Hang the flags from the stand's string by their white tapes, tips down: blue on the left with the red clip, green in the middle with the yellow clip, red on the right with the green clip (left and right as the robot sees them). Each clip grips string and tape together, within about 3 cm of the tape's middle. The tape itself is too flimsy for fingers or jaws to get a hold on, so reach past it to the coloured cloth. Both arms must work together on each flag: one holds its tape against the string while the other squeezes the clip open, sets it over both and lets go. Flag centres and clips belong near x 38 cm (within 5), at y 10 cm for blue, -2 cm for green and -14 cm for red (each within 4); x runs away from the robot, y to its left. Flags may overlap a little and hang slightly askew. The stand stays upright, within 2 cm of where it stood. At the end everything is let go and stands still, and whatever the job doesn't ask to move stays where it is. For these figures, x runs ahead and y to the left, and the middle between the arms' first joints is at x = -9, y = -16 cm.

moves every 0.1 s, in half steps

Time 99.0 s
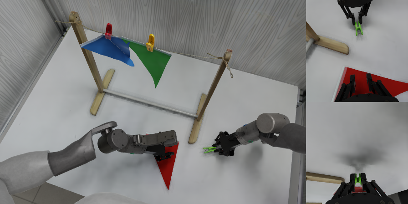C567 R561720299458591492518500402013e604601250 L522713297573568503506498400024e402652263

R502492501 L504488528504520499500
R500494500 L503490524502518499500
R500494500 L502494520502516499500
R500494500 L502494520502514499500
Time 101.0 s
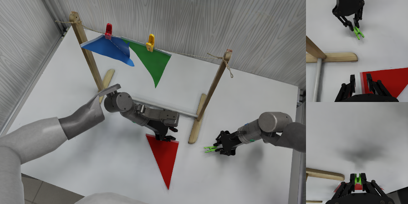C567 R561717299458591492518500402013e605600249 L525707308572566479472500404025e410647280

L502498506
hold
hold
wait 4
R502490508500504500500 L497512497
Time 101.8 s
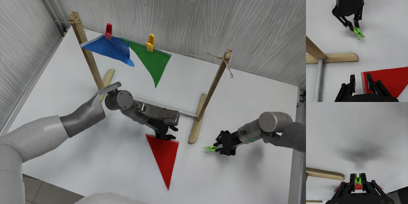C567 R561717299458591492518500402013e605599249 L525707309571566478470500405025e411647280

R506482513500510500500 L496524493500498500500
R506480515502510499500 L496526493
R508482512499510498500 L497526490500496500500
R507480517499510498500 L498526492
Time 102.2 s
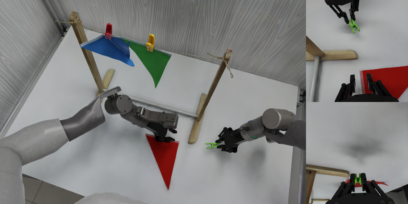C567 R562713302459591495510499401013e606597248 L524712308572566479472501404025e411649279

R506480515500508500500 L497524488500496500500
R506480515502510499500 L497526490
R508480514500510500500 L495528491500496500500
R506480515500508500500 L496526493
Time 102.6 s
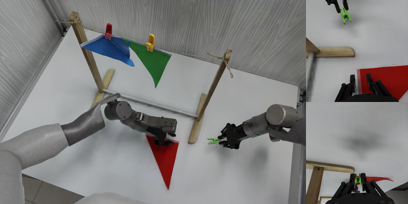C567 R564709304458591498504499400013e607595247 L523717306572566481474501403025e411650277

R509480516502510499500 L498526494
R509478516502512499500 L499526496
R506482515500510500500 L499524496
R506482515500508500500 L499520498
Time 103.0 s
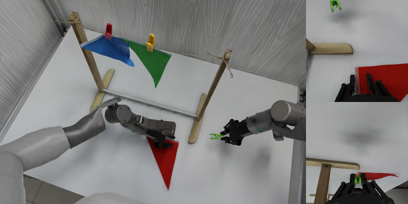C567 R565705307458591501496499400013e608594245 L523722305572566481474501403025e411651276

R508482514499508498500e507500490 L500516500
R509480516501510498500e509500489 L500510500
R504482513500510500500 L500504500
R504482513500510500500 L500502500500498500475
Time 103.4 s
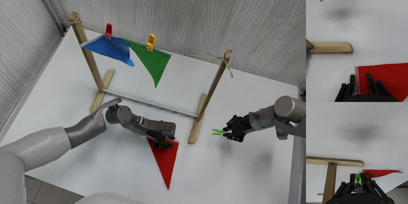C567 R566701310459591503489499401013e609593244 L523723305572566481475501403020e412652276

R507480517500510500500 L500504500500498500475
R508480514502510499500 L499504498500500500486
R508480514502510499500 L500502500500500500492
R506480515500510500500 L500502500500500500492
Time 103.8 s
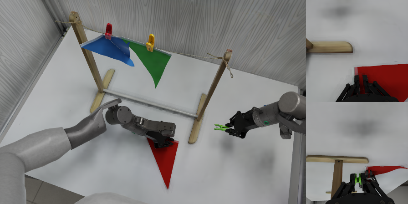C567 R568698312460591506482499402013e609591243 L523724305573566482475501403008e412652275

R507480517500510500500 L500502500500500500492
R509480516500510500500
R509480516502510499500
R511478516501510498500 L498498501
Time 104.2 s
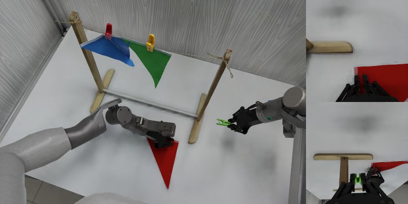C567 R569694315461592509475499403013e610590242 L523724305573566482475501403008e412652275

R509476518500512500500 L498494501
R507474519500512500500 L500490500504500499492
R509476518500512500500 L501486502
R509476518502512499500 L501486502
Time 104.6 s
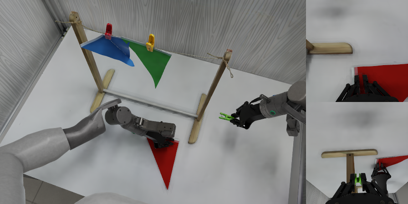C567 R571689318461592512467498406013e610588242 L523722305573566483475502403008e411651275

R510476520502512499500 L501486502503500497492e495504491
R506480515500510500500 L501488502e495504491
R504480515500510500500 L501488498
R505478517501514502500e505504495 L502486499501502498492
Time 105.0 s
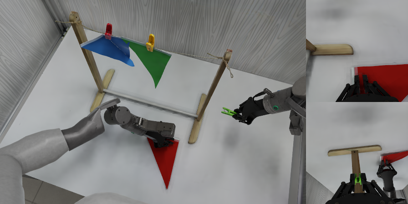C567 R572685321462591515459498409013e610587241 L523720305573566483474504403008e410652274

R505474519501516502500e506504492 L500484500503502497492
R505476517499516502500 L501484502
R503476518501514502500 L501484504503500497492
R504484513502508501500 L501488504
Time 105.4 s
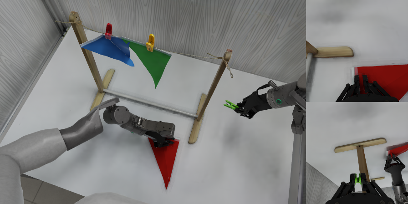C567 R572680324463591518451497413013e611587240 L523718305574565484474506404008e409651274

R505468524501520504500 L501478504507500494492
R508448535498534507500 L502464501512502492492
R510432545500538508500 L501456504516504489492
R513432546500538506500 L503454503517504487492
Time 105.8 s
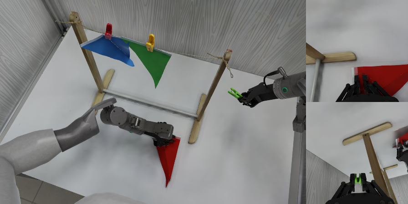C567 R574670330463589525432492427013e611585239 L524711306578562488473516405008e406649273

R510436543500536506500 L502456506518502489492
R506436542500536508500 L503454503518502489492
R500440537497536513500 L503452503518502489492
R497442534498536515500 L501454504518502489492
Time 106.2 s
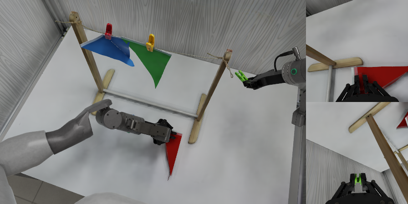C567 R574659337464587532417486445013e611584239 L524704307582558494473528408008e402647272

R495446533497534513500 L504456505518502489492e483496484
R495450528496534514500 L504456505518500491492e485498483
R494450531496534516500 L504454505518500489492
R494450531496534516500 L503454503518502489492
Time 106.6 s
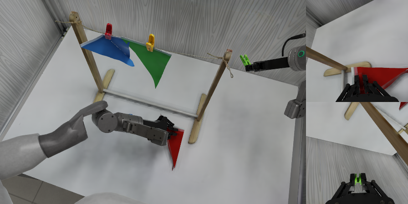C567 R573646344463584540408474472013e610583240 L525694308586551501475543414008e398645269

R493452527494534516500e488478510 L504456505518500491492
R490454524493532519500e486470508 L504454505518500491492
R493456521492532517500 L504454505518500491492
R491460519490532517500 L504456507518500491492
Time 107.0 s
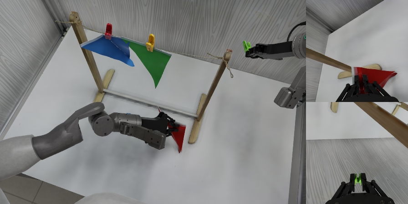C567 R570638347461581544409460493013e608580241 L526687309589546506477554419008e396643268

R488460518490530517500 L504456505518500491492
R491460519491530519500 L504456505520498490492
R491460519491532519500 L504456505520498490492e492500486
R491462519490532517500 L505456505518498491492e494502487
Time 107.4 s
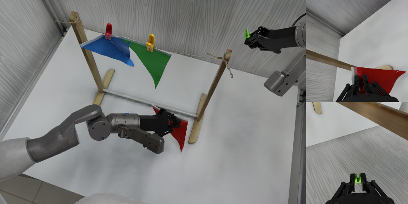C567 R566628351459578547418445519013e606575242 L526677311591538514482568429008e393642266

R485466513489528520500 L506454507518498491492
R484470509485526521500 L505454505519498493492
R485472506483526521500 L504456507519498493492
R483470507483526521500 L504456507519498493492
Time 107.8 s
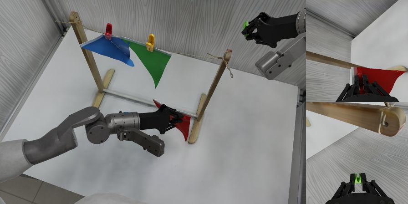C567 R561621353455576547434436540013e603572244 L528669312593531520487578438008e392641265

R483472507484526523500 L504456507519496493492
R481472507486526523500 L504456507519496493492
R481472505483526521500 L504456505519496493492
R478472502481524522500 L504456507519496493492
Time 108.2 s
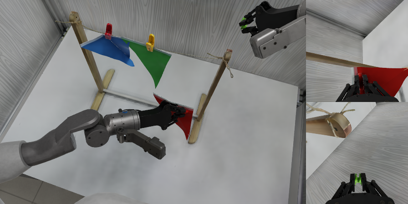C567 R558616353451574547453432556013e602571244 L528661314593524526492585448008e392641265

R477476500479522522500 L504456505519496495492
R481478497479520522500 L504456507519496495492
R478480496477520523500 L504454507519496495492e504510493
R478482496478520525500 L505454509519496495492e506512492
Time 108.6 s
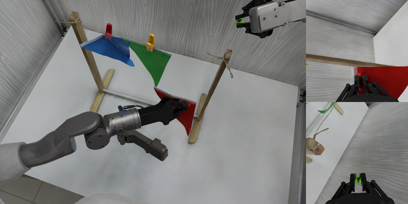C567 R552610353444571543477437574013e601571246 L529652315593516532497592462008e392641264

R478482496478520525500 L504456507519496495492
R480484495475520524500 L504454507519494495492
R481488493478516519500 L504458505517494495492
R483490492480514516500 L505462503515496496492
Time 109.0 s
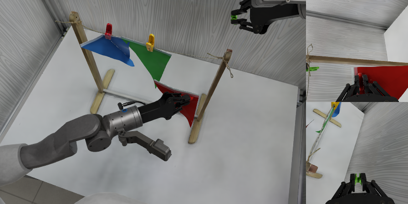C567 R548606351439568540497447585013e600571247 L530644317592509537501597474008e393643264

R486492494481512514500 L505470503512498497492
R486494494481510514500 L505468503512498497492
R487494491479510514500 L503466503513496496492
R490496493481510514500 L503466503513496496492
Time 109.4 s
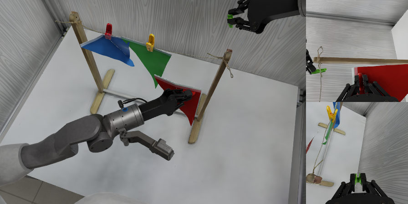C567 R545604350435567536509460591013e599571248 L530639318591505540503598483008e393643265

R488494493481510514500 L503468503513496496492
R487496489479510514500 L503466503514496498492
R487494491479508514500 L503468503512496499492
R487494489477510515500e491492505 L503470503510498499492e510512499
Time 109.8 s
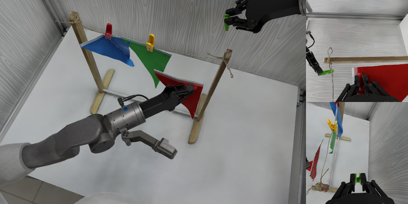C567 R542602348429564530518475595013e598572249 L531633319590500543504600492008e395644266

R485494492477512515500e492492502 L502472501508498498492e510512497
R492498492482510509500 L502476501
R492498488488506508500 L502484499504498499492
R492498486491502505500 L501486502
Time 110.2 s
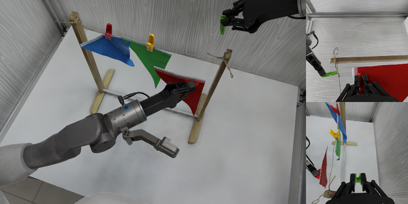C567 R540601346427562528525487596013e598571249 L531630320590498545505600495008e396645266

R492494486493502504500 L500488500
R492494486495502504500 L500488500
R494496487495502504500 L500488500
R494496487494502502500 L501490502
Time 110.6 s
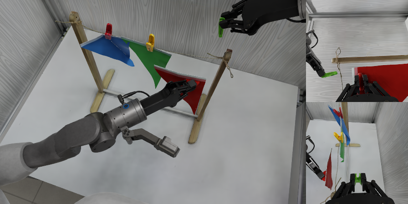C567 R539600343425561526527492596013e599570248 L531628320589498545505600496008e396645266

R495496489494502502500e500488492 L501490502502500499492
R495496491 L500490500
R501502496 L500494500
R498502494498502501500 L500492500
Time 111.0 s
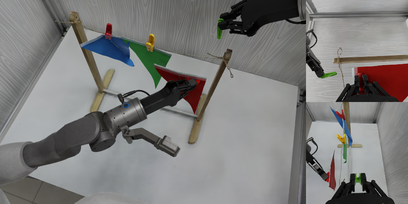C567 R538598341425561525528494596013e599569246 L531627320589497545505600496008e396645267

R498502494496502501500 L500492500
R498500492 L500490500502500499492
R495498491496500501500 L500490500
R495498491497502503500 L501490502
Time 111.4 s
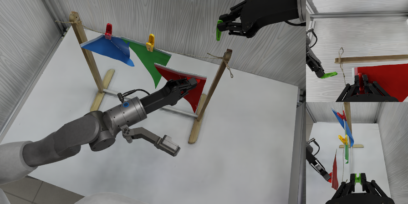C567 R537598340424561525529496596013e600568245 L531626320589497545504600497008e396645267

R498500492497502503500 L501490502502498499492
R498498492e498488494 L500490500
R496498493496500501500e496486495 L501492498
R498502492 L502492499
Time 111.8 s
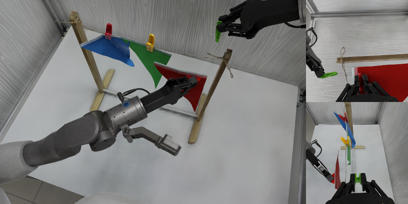C567 R536597339424560524529498596013e600567244 L531625320589497545504600498008e397645267

R496502493496502499500 L502492499502500499492
R498500494 L500492500
L500494500
L499496498
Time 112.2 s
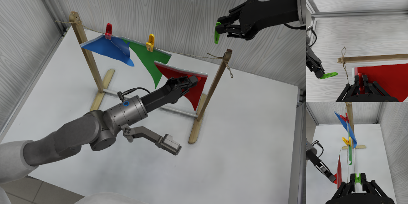C567 R536597338424560524530500595013e600566244 L531624320589496545505600499008e397645268

R502504501
R502504501
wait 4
R491504496 L505488503
R481506493 L510478506
R477506492 L512470505
R477504492 L513474511
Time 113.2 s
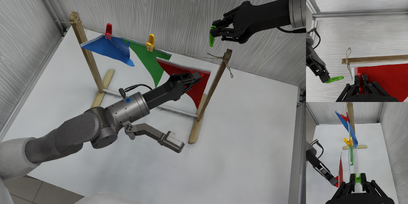C567 R533599337424561524530500595013e601566243 L533620321589497545505600499008e399646270

R475504492 L515478517
R477502492 L512484521
R477502492 L511490524
R477502492 L511496526
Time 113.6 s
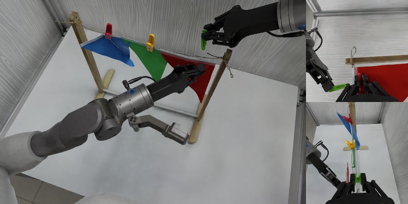C567 R528601336424561524530500595013e601566243 L535618326589496545505600499008e403647273

R477502492 L510500528
R486498494 L507500517
R486498494 L504502507
R484500494 L502500499
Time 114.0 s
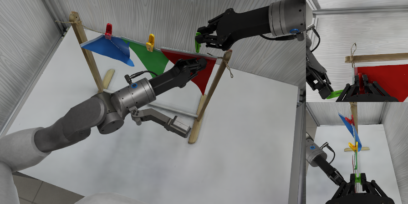C567 R525602334424561524530500595013e601566243 L536618328589496546505600499008e405647275

R481502493
R484500494
R493504496
R499508498
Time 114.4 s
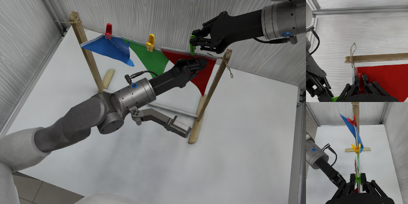C567 R523603334424561524530500595013e601567243 L536618328589496546505600499008e405647275

R504512499
R504512499
R504512499
R502510499
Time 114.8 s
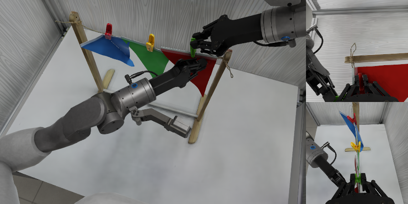C567 R523605333424560524530500595013e602567243 L536618328589496546505600499008e405647275

R502510499
R502508499 Le504508493
R504508499 Le504508493
R504508499
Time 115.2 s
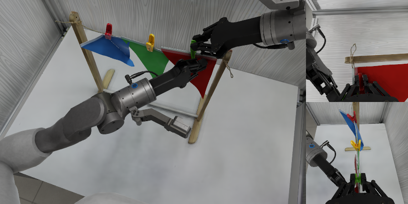C567 R523606333424560524530500595013e602568243 L536618328589496545505600499008e405648274

R502510499
R502508499
R502508499
R502506499
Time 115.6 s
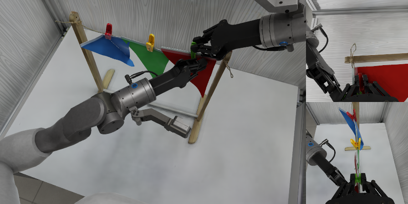C567 R524608333424560524530500595013e603569242 L536618328589496545505600499008e405648274

R502508499
R504508499
R504508499
R502504499
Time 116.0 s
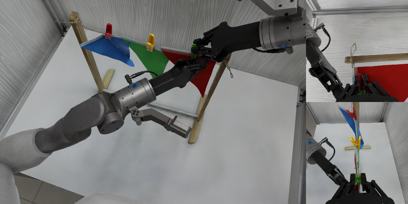C567 R524609333424560524530500595013e603569242 L536618328589496545505600499008e405648274

hold
hold
hold
R500500500501500502522
R500500500500500500522
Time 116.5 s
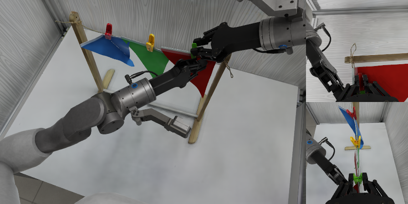C567 R524609333424560524530500595025e603569242 L536618328589496545505600499008e405648274

R500500500500500500515
hold
hold
hold
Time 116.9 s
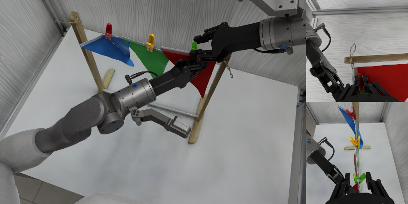C567 R525609333424560524530500595033e603569242 L536618328589496545505600499008e405648274

hold
R501492498
R505486496
R512478497 L501502502500502500514
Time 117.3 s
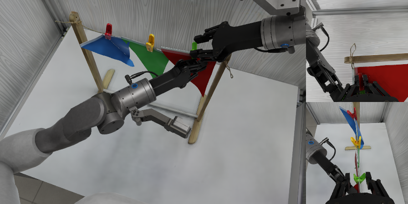C567 R525608333424560524530500595033e603569242 L536618328589496545505600499008e405648274

R516474498 L500504500500502500512
R519470501 L499506496500500500510
R518470499 L498508492
R518470499 L498508484
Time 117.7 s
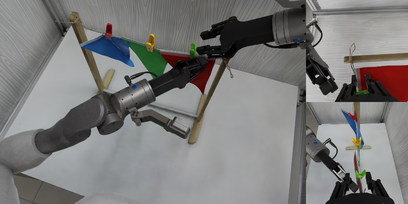C567 R528603331424560523530500596033e604567240 L536618328589496545505600499019e405648273

R518470499 L495506481
R518470499 L495504476
R520474498 L489498482
R522476498 L484492486
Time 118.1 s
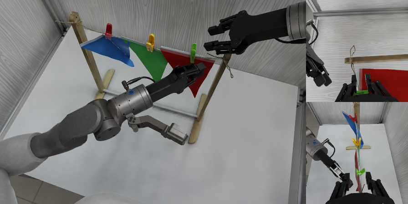C567 R531598330424560523529500596033e604566239 L534618325589496545505600499019e402647272

R522480498 L483490490
R520482498 L485492490
R520484498 L485494492
R518486499 L488494493
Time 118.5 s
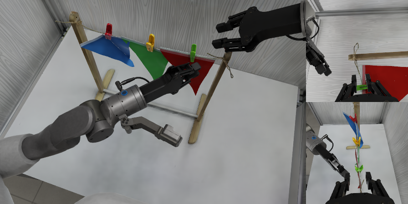C567 R534595329424560523529500596033e604565237 L531616323589496545505600499019e398645270

R513492501 L492496494
R526478497 L472484495
R543462490 L450470499499504498500
R534470497 L465478501e483504467
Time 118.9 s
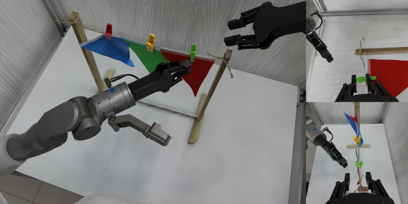C567 R539590328424560523529500596033e605564236 L525612323590495544506600499019e394641268

R515488502 L488496503e506524478
R505500503
hold
L501502496
